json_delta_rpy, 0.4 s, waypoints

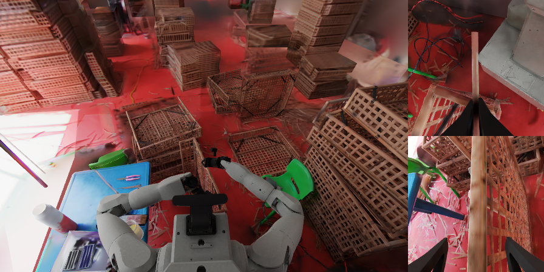R 683 -39 372, 50 58 -65, 28 -81 -51, 59. L 301 -49 457, -43 -49 -76, -60 78 -16, 6. Camera -121 -9 1486, 69 -2 -72, -3 -100 -1

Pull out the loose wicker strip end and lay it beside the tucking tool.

{"right": {"position": {"x": -30.6, "y": -45.0, "z": 40.8}, "rotation": {"roll": -0.6, "pitch": -2.2, "yaw": -0.4}}, "left": {"position": {"x": 56.3, "y": 144.5, "z": 6.5}, "rotation": {"roll": 4.9, "pitch": -0.5, "yaw": 14.7}, "grip": 0.00}}
